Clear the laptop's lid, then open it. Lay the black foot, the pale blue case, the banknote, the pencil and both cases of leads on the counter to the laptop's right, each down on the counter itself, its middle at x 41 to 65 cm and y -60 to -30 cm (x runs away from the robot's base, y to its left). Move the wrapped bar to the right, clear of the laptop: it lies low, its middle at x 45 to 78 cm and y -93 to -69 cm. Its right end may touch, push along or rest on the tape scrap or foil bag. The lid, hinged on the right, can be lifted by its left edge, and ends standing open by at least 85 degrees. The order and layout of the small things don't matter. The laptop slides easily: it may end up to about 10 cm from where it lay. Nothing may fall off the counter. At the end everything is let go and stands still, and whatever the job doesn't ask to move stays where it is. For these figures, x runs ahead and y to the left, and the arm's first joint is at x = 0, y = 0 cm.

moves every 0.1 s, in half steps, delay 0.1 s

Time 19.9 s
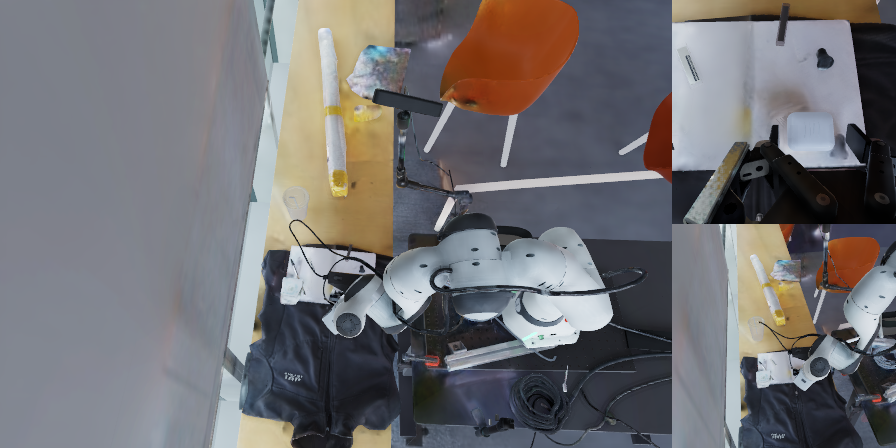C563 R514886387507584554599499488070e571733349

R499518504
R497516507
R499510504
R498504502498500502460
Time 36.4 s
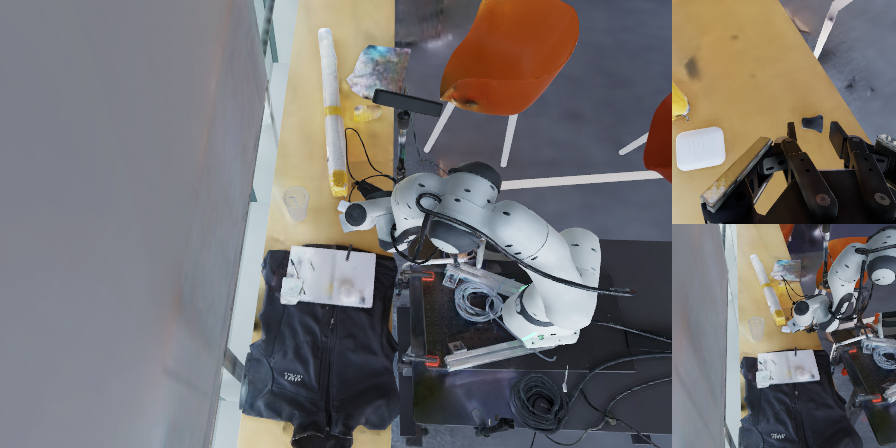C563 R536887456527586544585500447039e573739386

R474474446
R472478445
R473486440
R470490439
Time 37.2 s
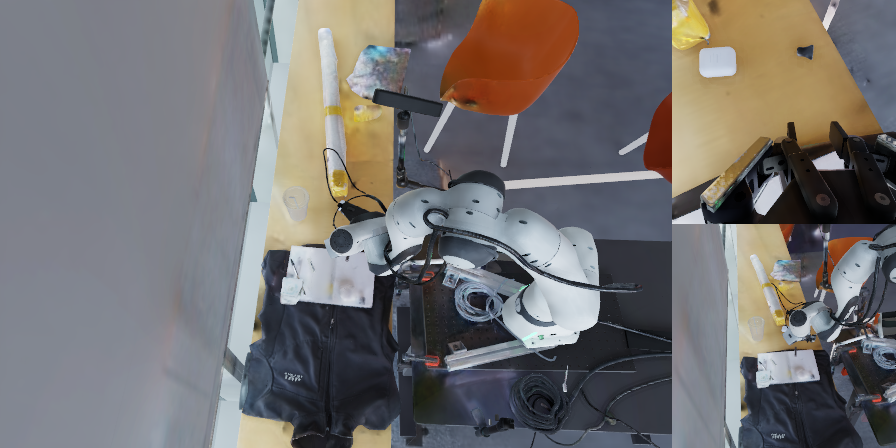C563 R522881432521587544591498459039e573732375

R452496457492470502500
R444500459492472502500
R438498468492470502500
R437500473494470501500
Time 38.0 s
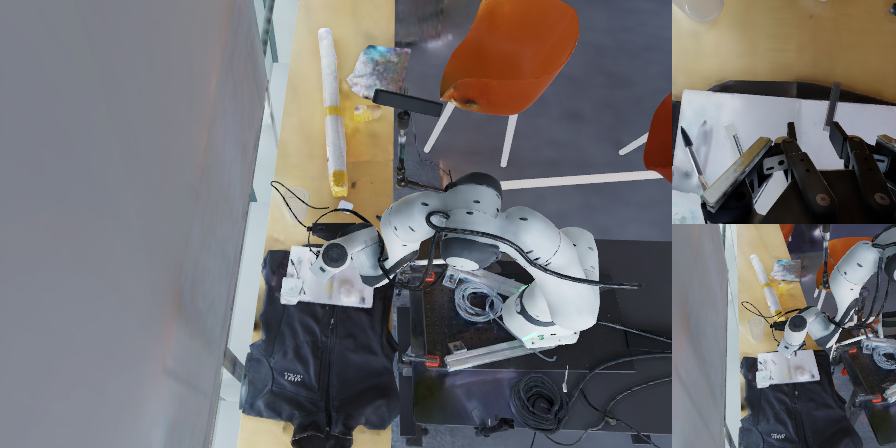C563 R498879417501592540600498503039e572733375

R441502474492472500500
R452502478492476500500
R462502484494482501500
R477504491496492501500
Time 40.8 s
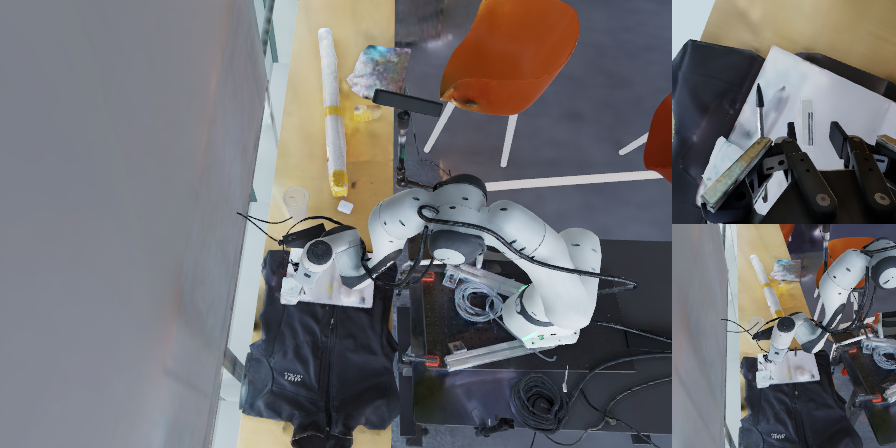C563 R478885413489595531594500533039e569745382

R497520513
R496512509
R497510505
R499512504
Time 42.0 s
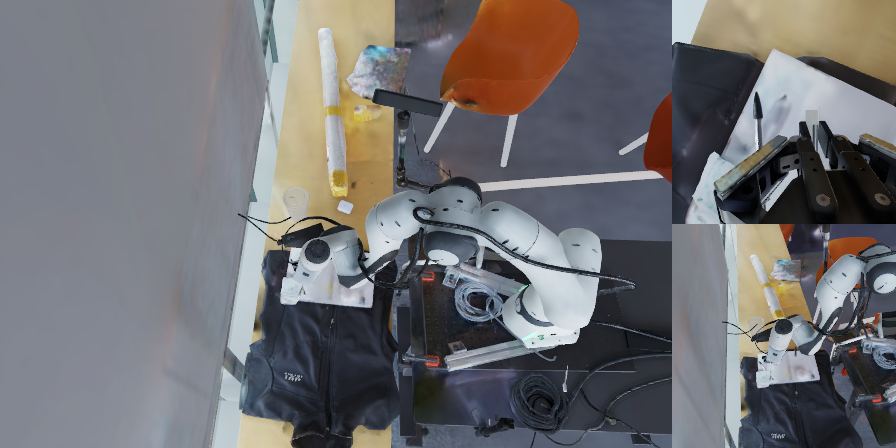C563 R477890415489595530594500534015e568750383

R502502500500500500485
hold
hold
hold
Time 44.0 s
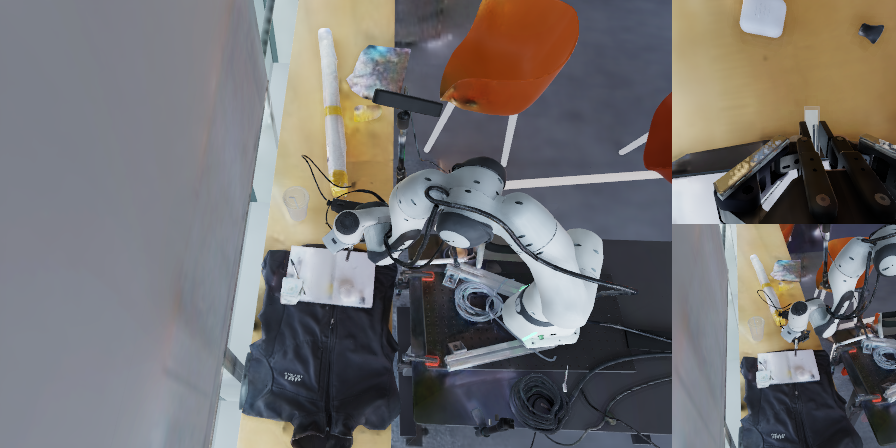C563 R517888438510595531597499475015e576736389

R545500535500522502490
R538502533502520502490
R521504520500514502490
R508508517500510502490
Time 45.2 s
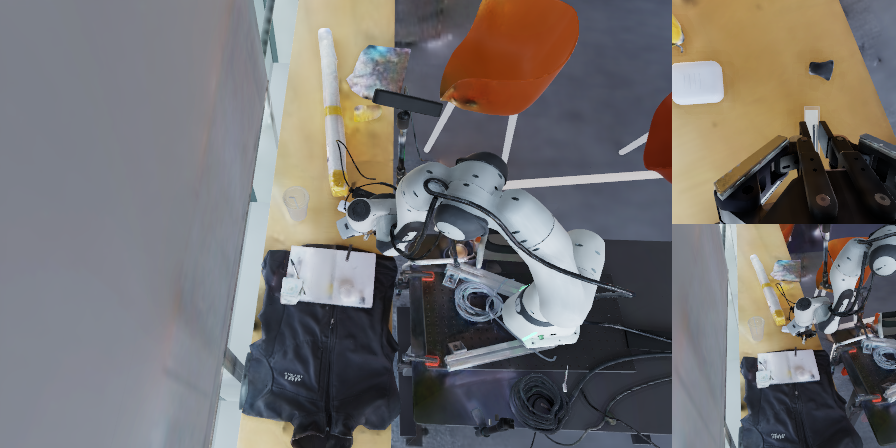C563 R530894448516595528590498456015e577739394

R494506511
R492500510502500502514
R491496506502500502514
R491496506502500502514
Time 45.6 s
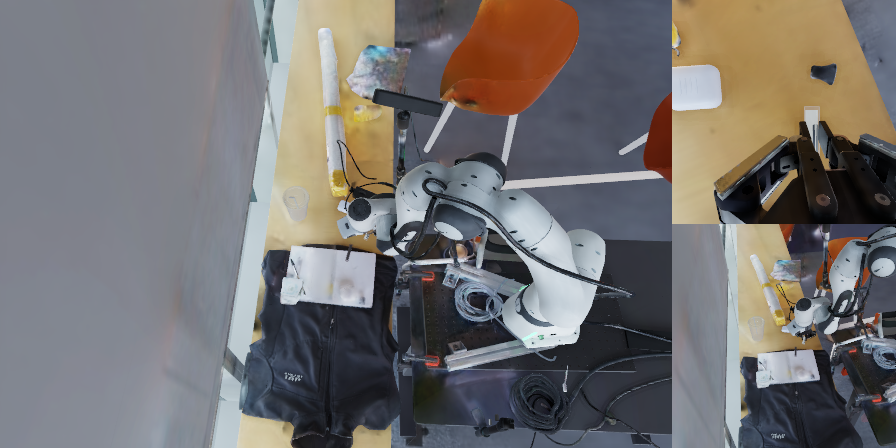C563 R530895449515595528590499456023e576741394

R493496504502500502506
R493496506
R491494504
R495496503
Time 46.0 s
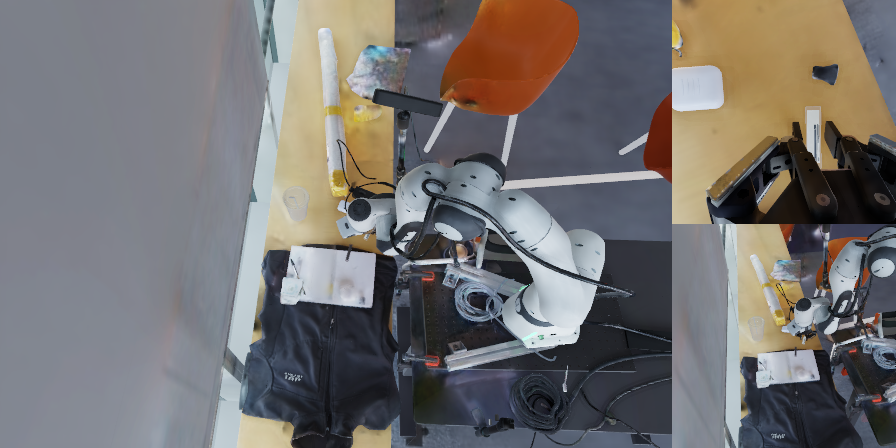C563 R530895449515595529590499456029e576741394

hold
hold
hold
hold
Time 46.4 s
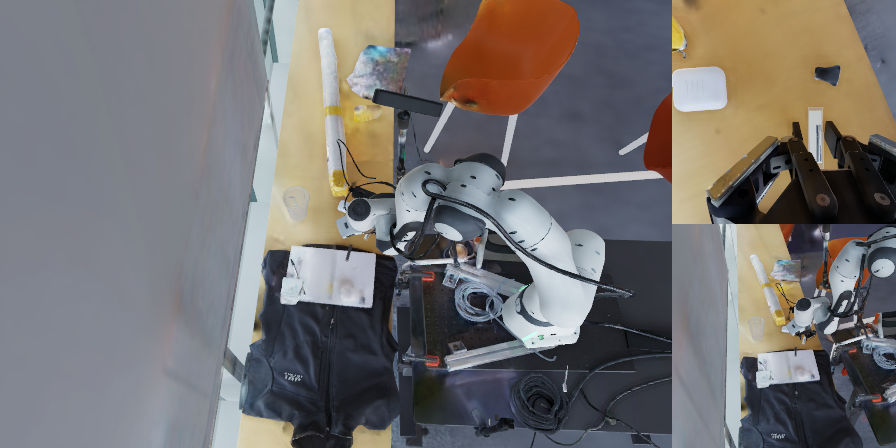C563 R529895449515594529590500456029e576739393

R490480482
R482462463
R479452449500494500500
R481456451500490498500
R480468455498488500505
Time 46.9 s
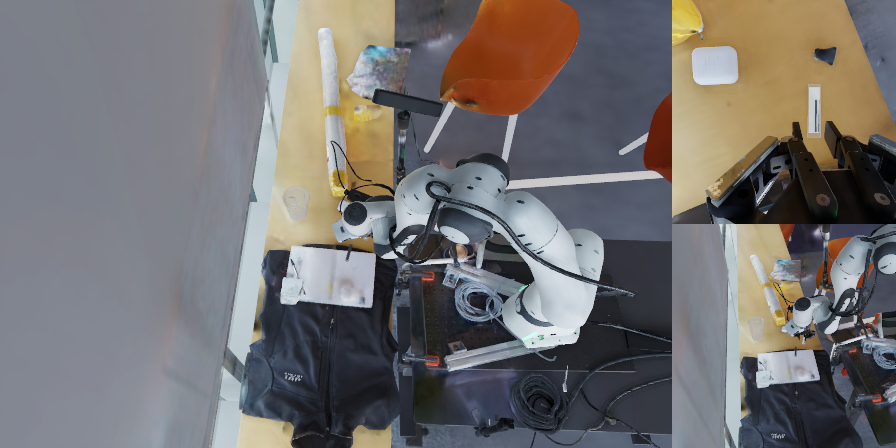C563 R525887441513594530591500459029e577734389

R475470452498488500505
R471476449500488500500
R468484448500488498500
R467490452500490498500
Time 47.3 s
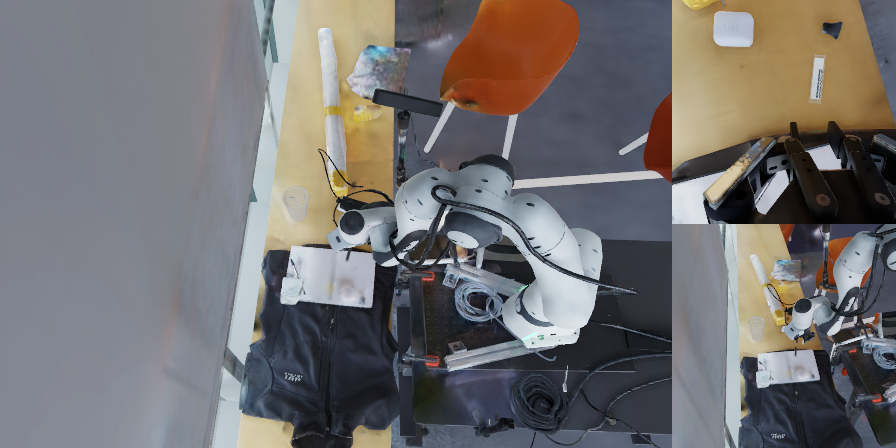C563 R518882431510595531595500468034e578730384

R473492463500492500500
R478492472500492500500
R490496484
R491498486
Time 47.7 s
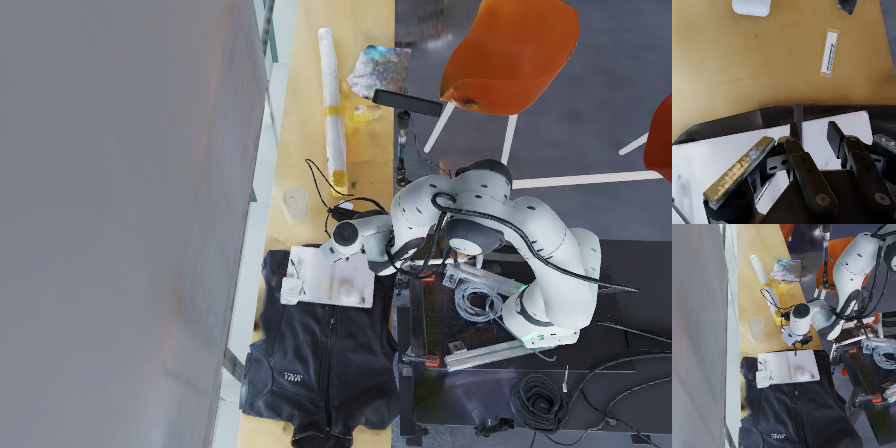C563 R513880424509595531596500473034e577729381

R489496488500498500500
R486496483500496500500
R491496486
R494498489500498498500
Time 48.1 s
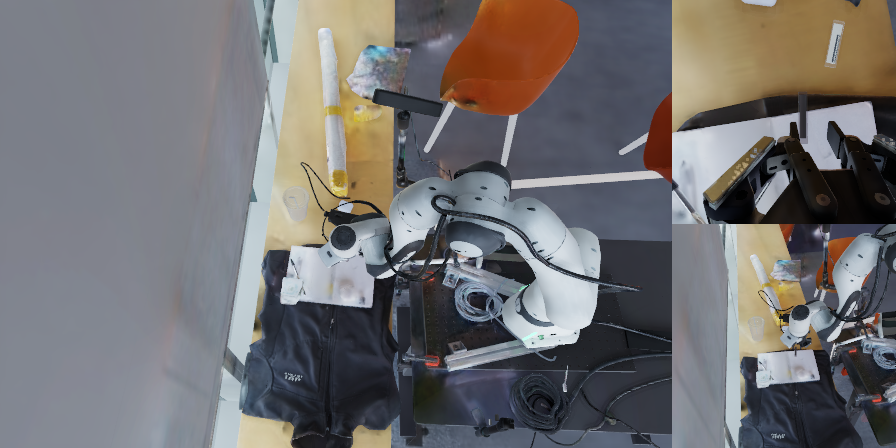C563 R511880421508594532597500475034e576729380

R494496489500496498500
R491498488
R494498489
R497498495
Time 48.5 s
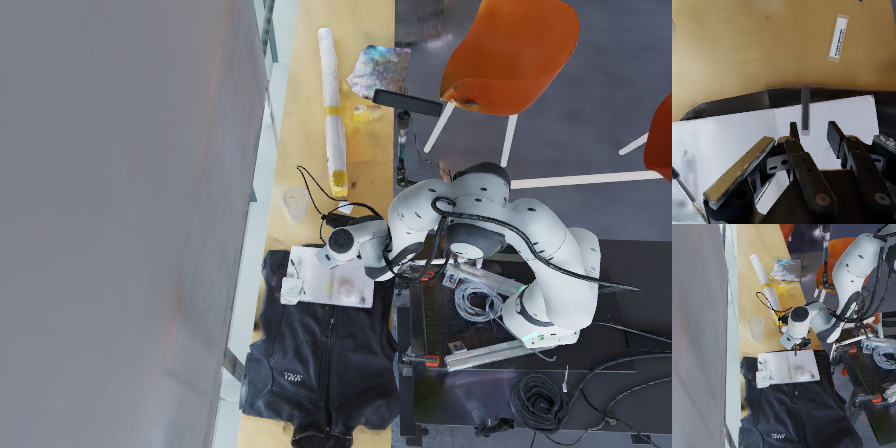C563 R510879419508594532597500477034e576729379

hold
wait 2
R503516516
R506528527
R504530528
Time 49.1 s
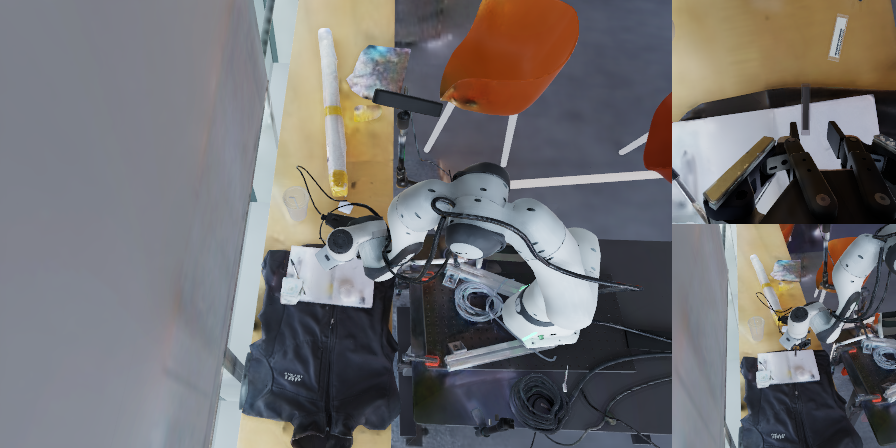C563 R510882422509594532597499476034e576731380

R500524518
R501518514
R501522516500500502500
R501522514
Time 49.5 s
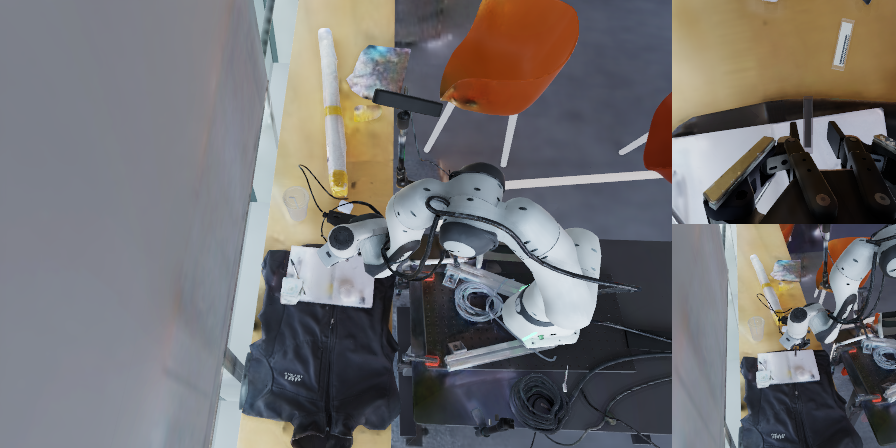C563 R511886425508595531597499476034e574734382

R500514510
R499512506
R497514505
R499518504
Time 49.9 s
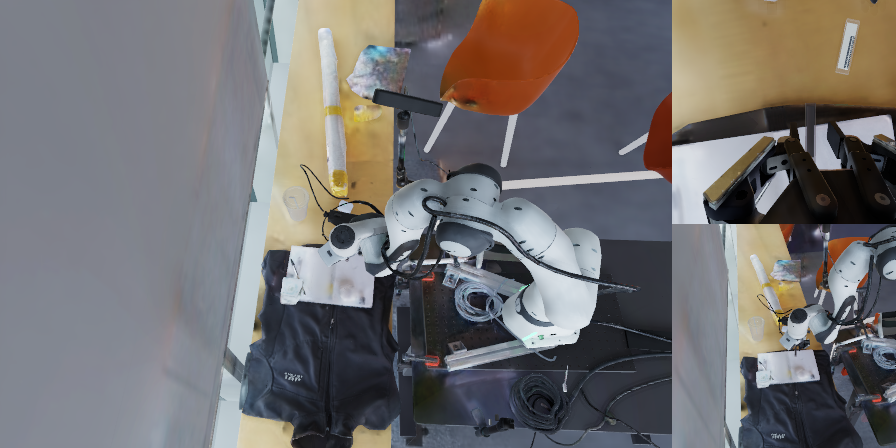C563 R511889426508595531597500476034e573736383

R499514504
R499506504500500500466
R498502502500500500466
R498500502500500500470
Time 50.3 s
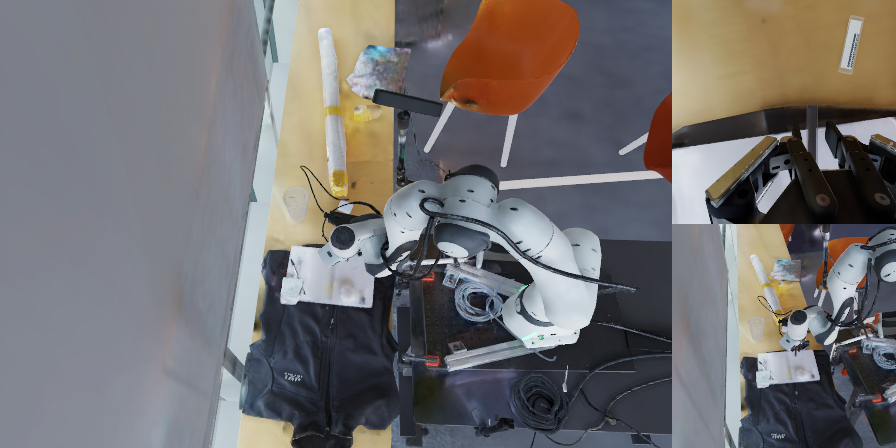C563 R511890427508595531597500476020e573738383

R500500498500500500480
R500500500500500500490
R500500500500500500490
R500500500500500500490
hold
R510478506
R517456511500502500490
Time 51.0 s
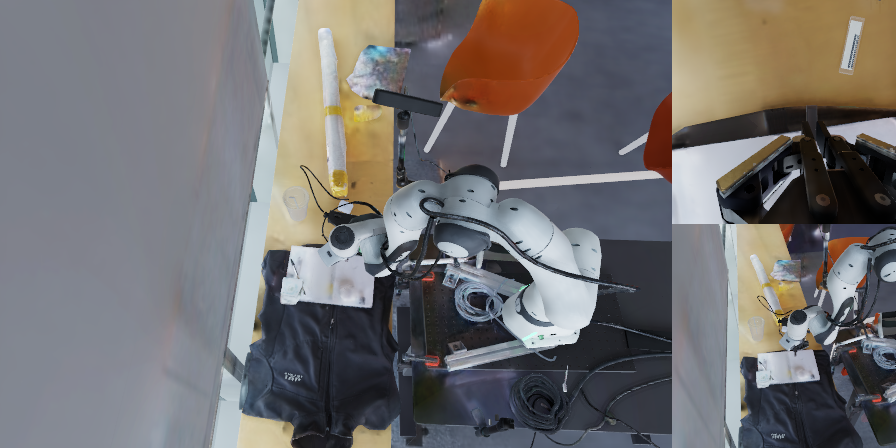C563 R511890427508595531597500476010e573737384

R538462523502508500490
R553488529503510497490
R559512534504510499490
R553510536504510501490
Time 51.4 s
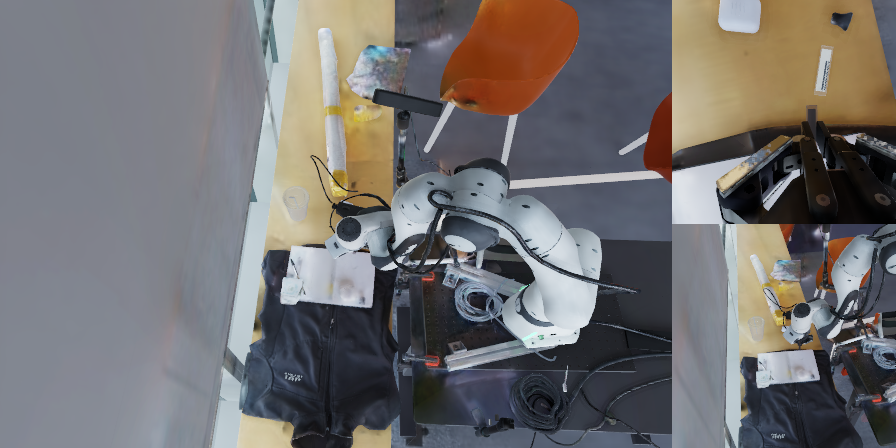C563 R521885433512594533595499469010e576732384

R553504536504512499490
R554504533504512499490
R550508534504510499490
R546510531502508500490
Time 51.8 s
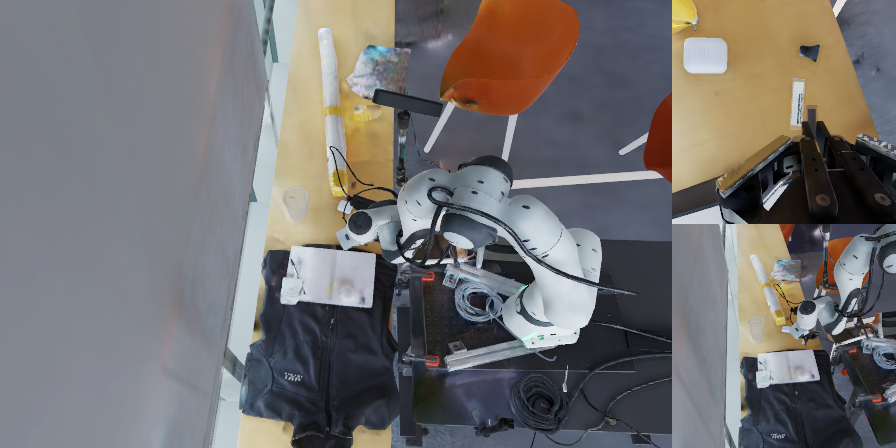C563 R532887441515593534592499461010e577732386

R529510520502506500490
R516514519502504502490
R512520516502504502490
R512520518
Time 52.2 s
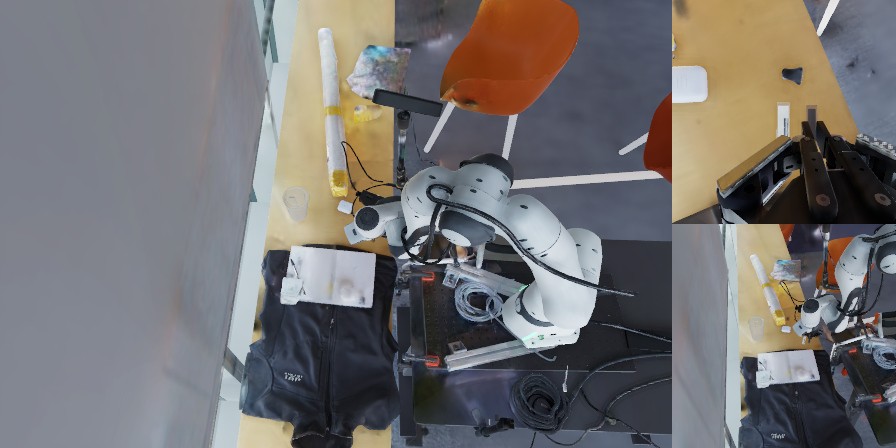C563 R537890445517592534590499457010e577733388

R507516515502502500490
R506510511
R502506508
R502508508
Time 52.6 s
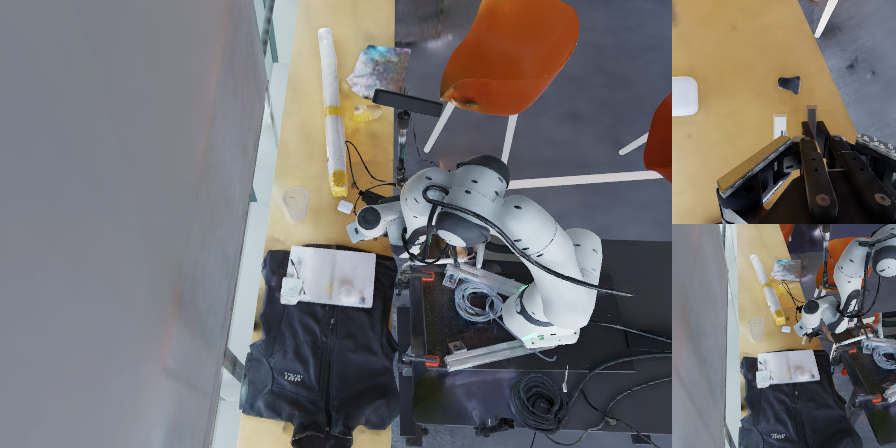C563 R539892447518592535590499456010e576736389

R502510508
R504514509
R502512510
R499506506500500502514
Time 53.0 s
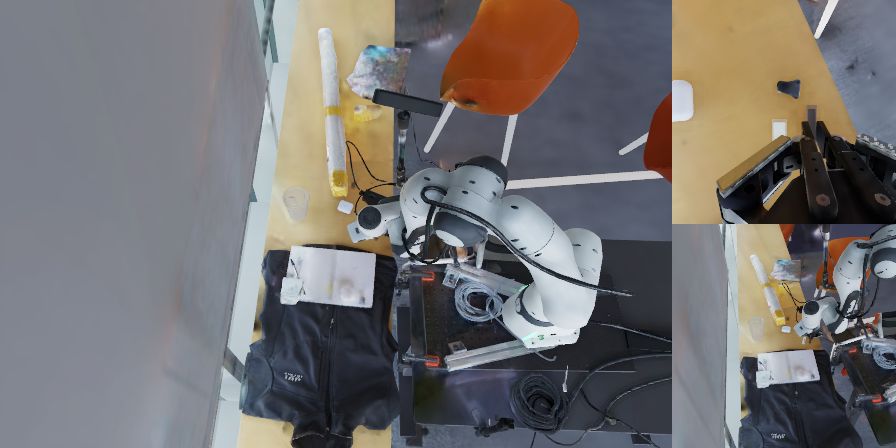C563 R540894448518592535590499456010e575738389

R498502502500500502514
R498500502500500500514
hold
hold
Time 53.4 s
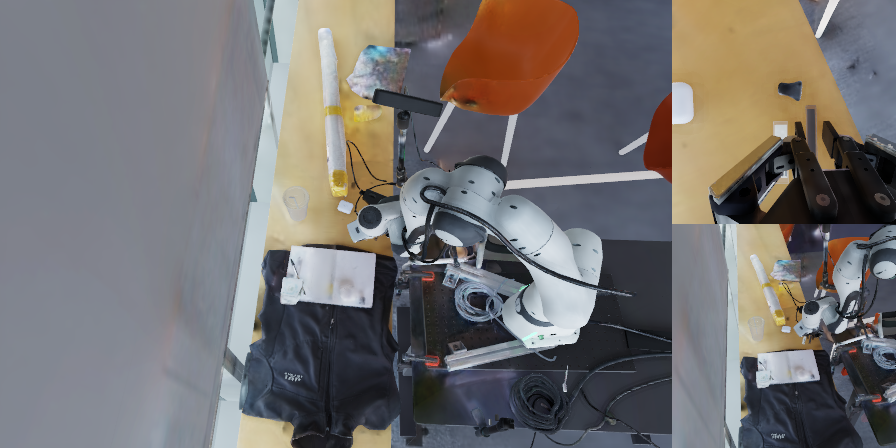C563 R540894449518592535590499456024e575738390

hold
hold
R491480479
R481460461
R476448448498498500500
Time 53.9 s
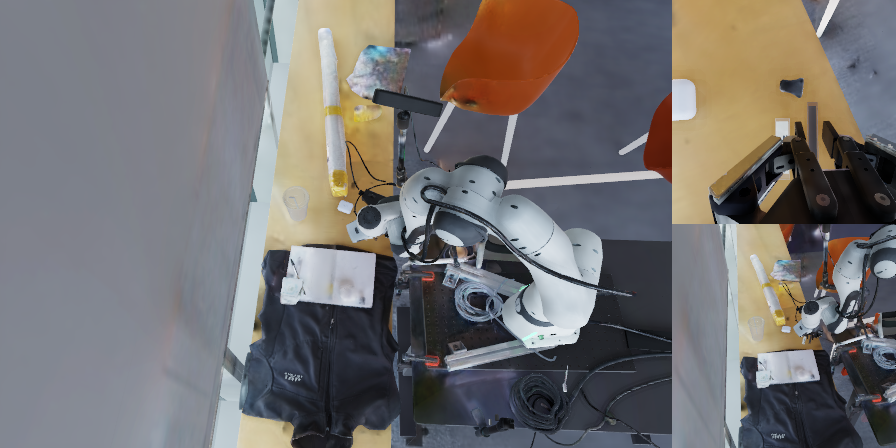C563 R537891445517592534590500456024e576736388

R476452448496496499500
R469470451494494499540
R461476453494494499540
R453486453494494499540
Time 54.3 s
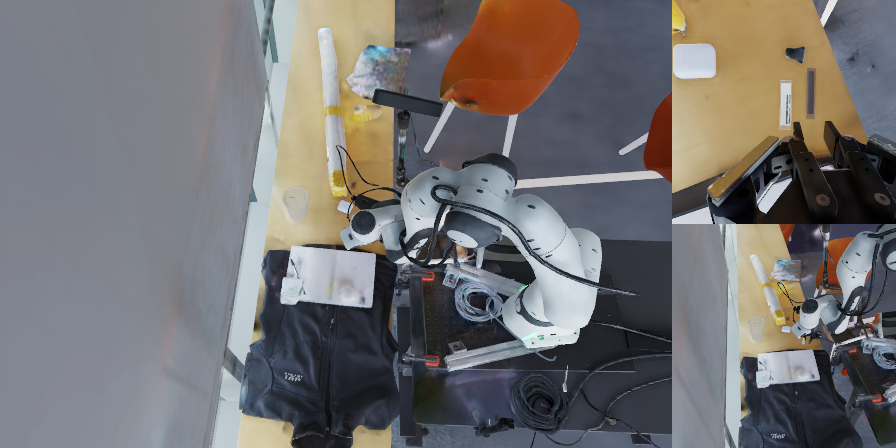C563 R530884435515594532592499460037e578729385

R452492457494494499540
R448498460494494499540
R446500460494494499531
R446500459496496499521
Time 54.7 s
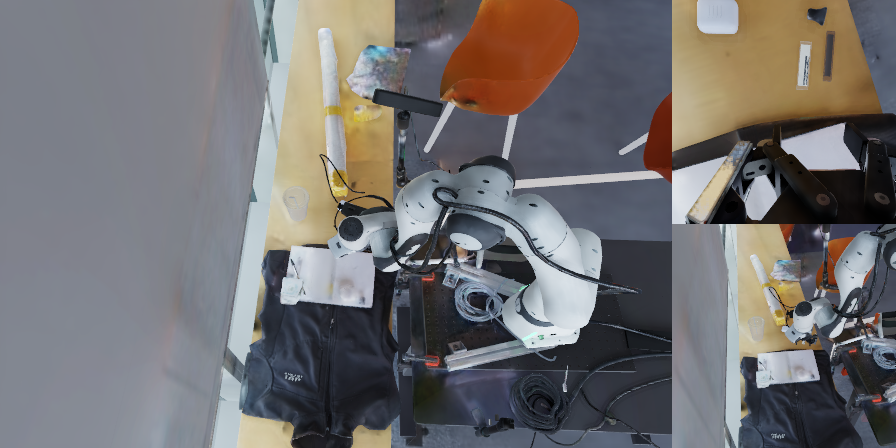C563 R519882426514595529594497465076e578729383

R446498459496496499511
R446498457494494499500
R446500457494494499500
R446500459494494499500
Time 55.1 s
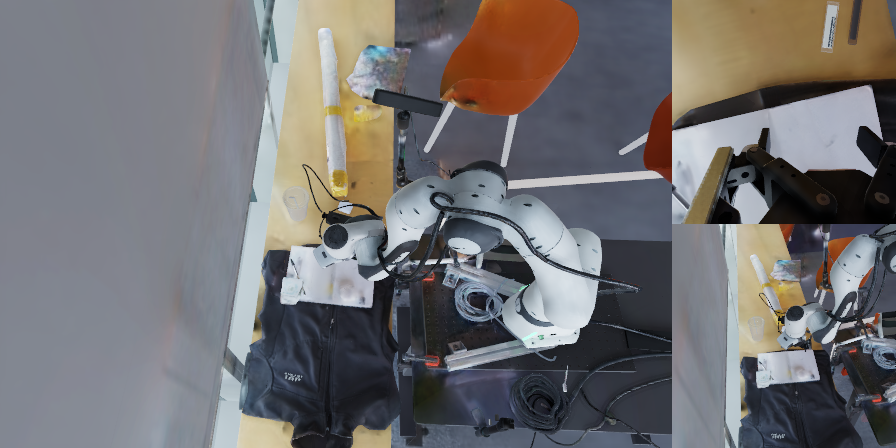C563 R507882417512596526595496469088e575732382

R446500459494494499500
R446500459494494499500
R446500459496494499500
R446500457496494499500
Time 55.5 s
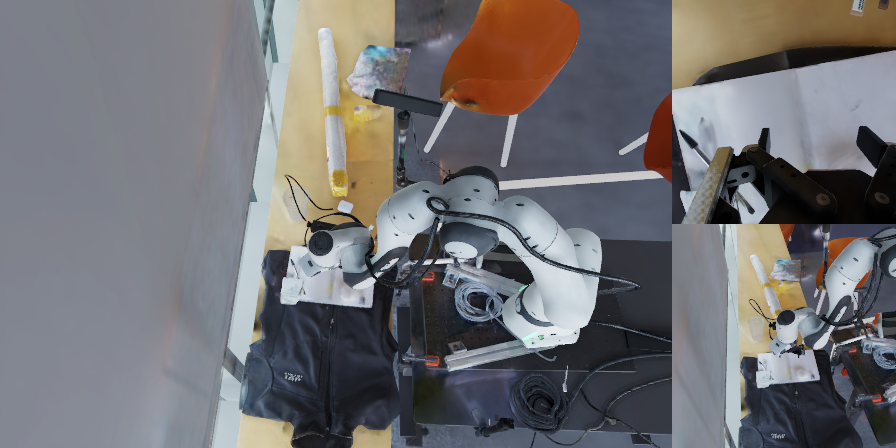C563 R496882408511597522596495474088e572736381

R446498457494494499500
R446498459494494499500
R446500460494494499500
R446500457495494497500
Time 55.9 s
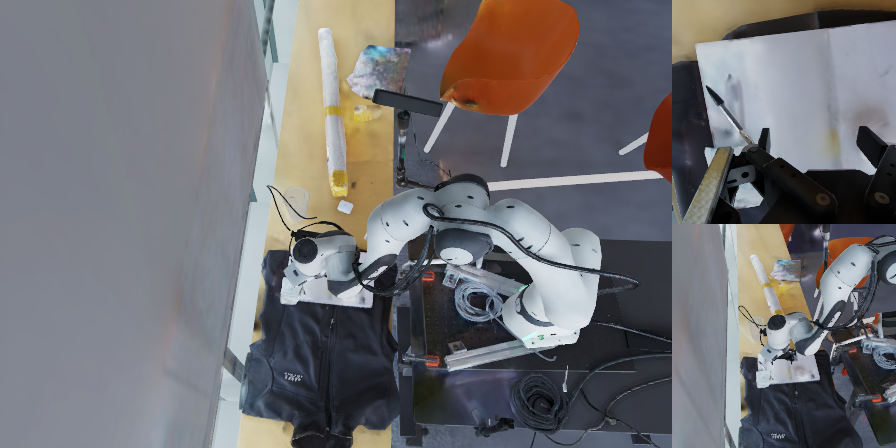C563 R485881399509598519598495479088e569742379

R445500455495494497500
R444498457496494499500
R446500457494494499500
R470500476
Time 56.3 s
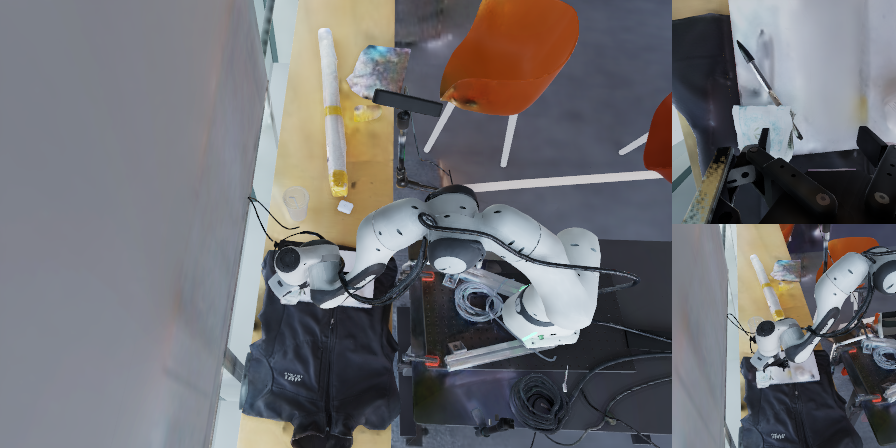C563 R473881390509598515598494484088e566749377

R473500479496496499500
R470500476
R463500469496496501500
R480502482
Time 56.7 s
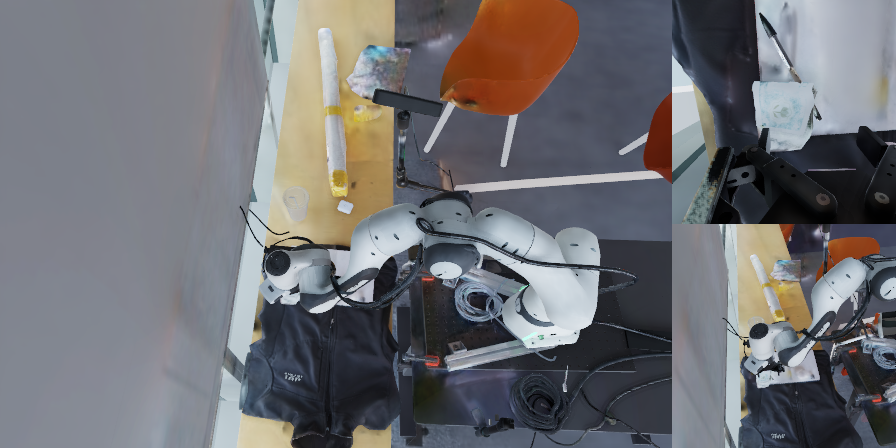C563 R468881386508599514599494486088e564753376

R485500489
R487500488498498498500
R482500483
R484500485
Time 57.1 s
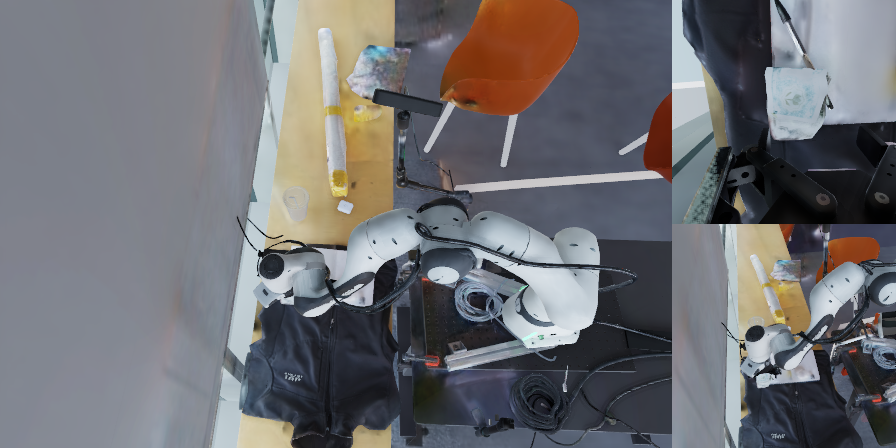C563 R464881383508599512599493488088e563757374

R487500488
R489500488498498500500
R489500488
R490500490
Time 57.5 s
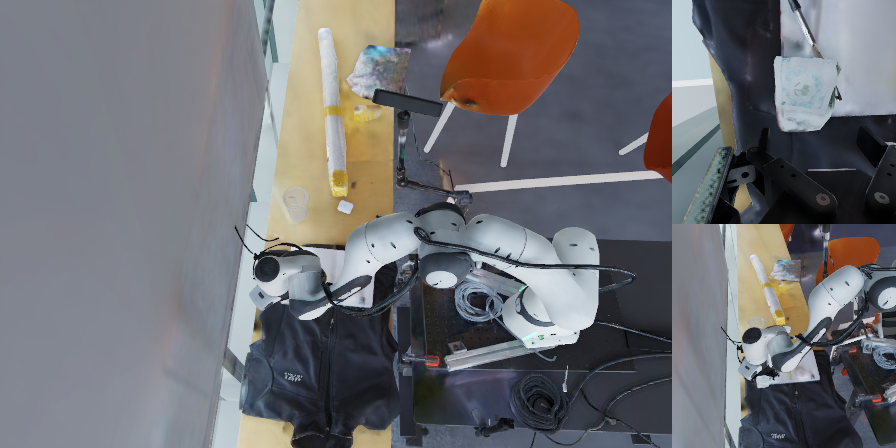C563 R461881381508599512599494489088e562760373

R494500493
R499500494
hold
hold
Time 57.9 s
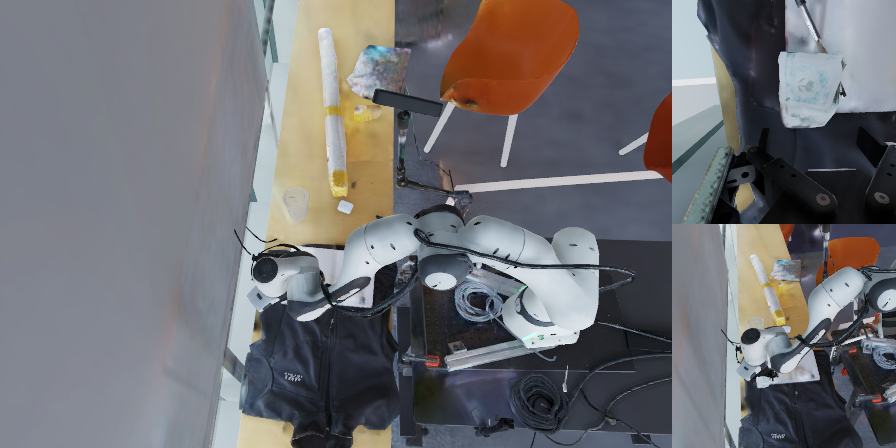C563 R460881380508599512599493489088e562762373

hold
R499516506500506498500
R499530515500512498500
R496532517500510500500
R496524511500506500500
R497516507
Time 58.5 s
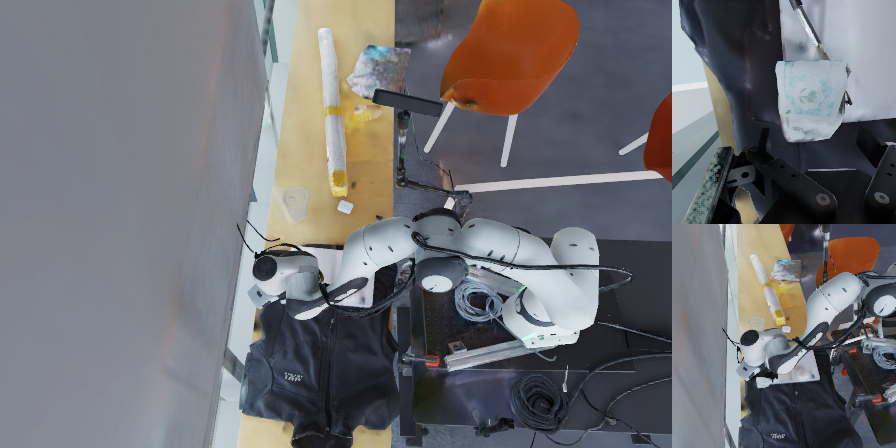C563 R460886383509599511598493482088e561767373

R499518506500504500500
R499520506
R497512505500504502500
R497512505
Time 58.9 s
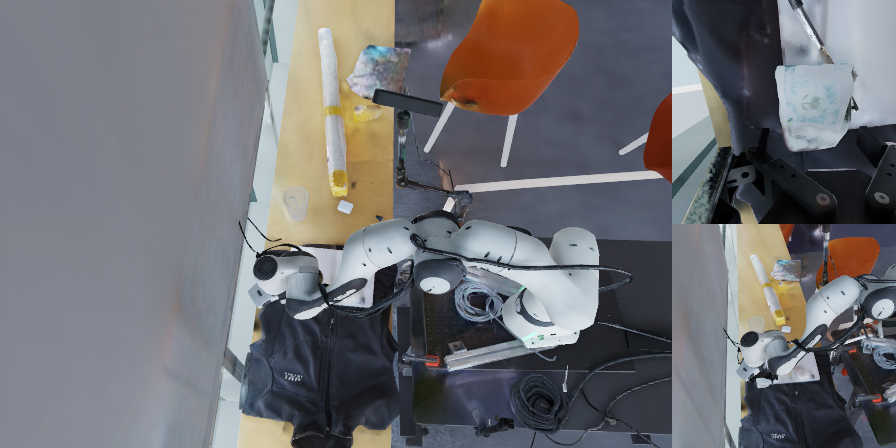C563 R461890384510599510598493480088e561770373

R498514502
R498516502
R496508501
R496502501
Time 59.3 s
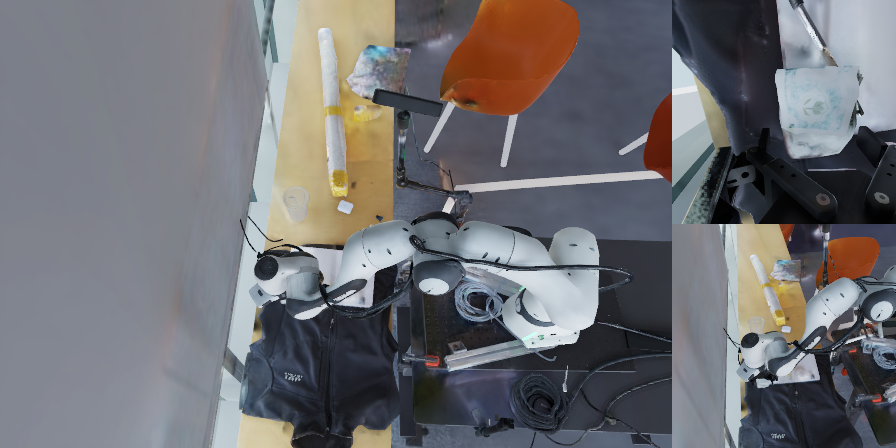C563 R460892385509599510598493479088e561772373

R498500500500498500460
R500500500500500500460
R500500500500500500460
R500500500500500500460
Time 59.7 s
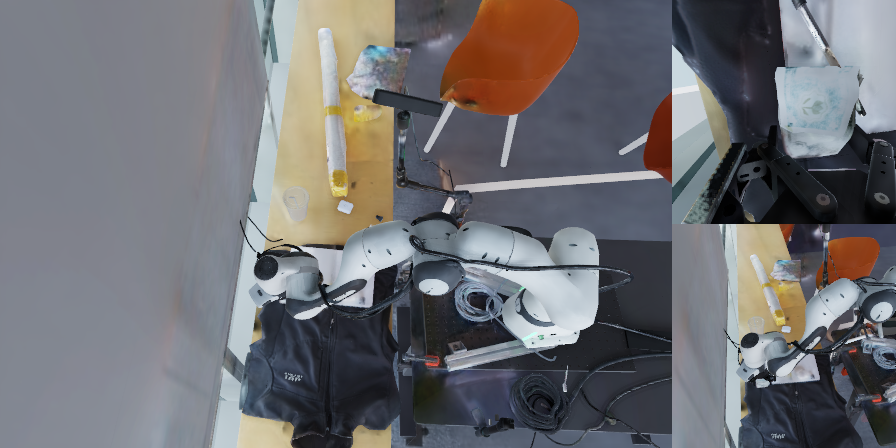C563 R460892385509599510598493479069e561772373

R500500500502500500460
R500500500502500500460
R506474507500500500460
R510450516500502500490
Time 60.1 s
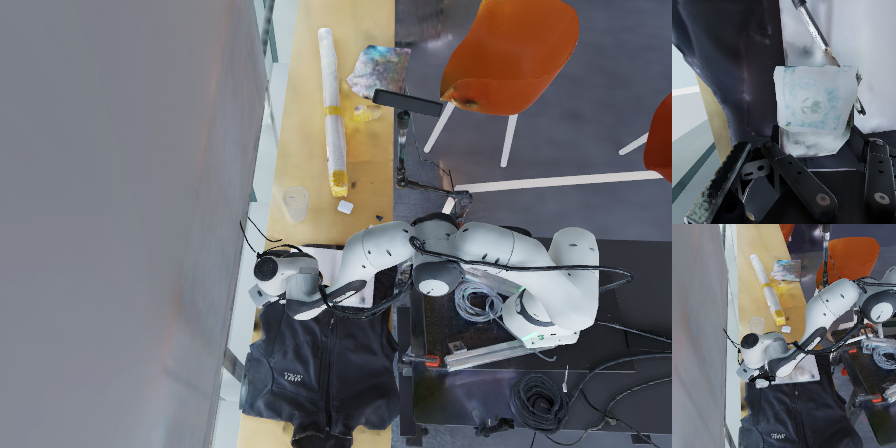C563 R460892385509599511598493479068e561771373

R523456540500506500490
R531484550500510500490
R536512560500510502490
R532508561503510503490
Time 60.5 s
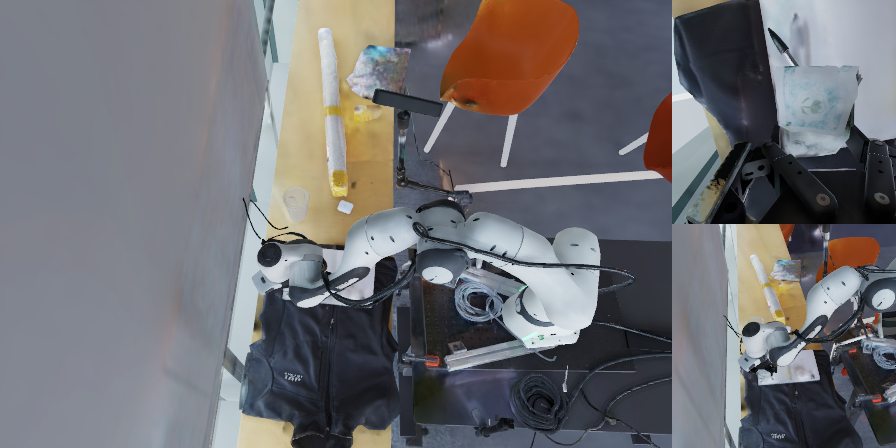C563 R465886395510599510596493473068e563762378

R535498556502510502490
R535500556502510502490
R533506558500510502490
R531506559500510502490
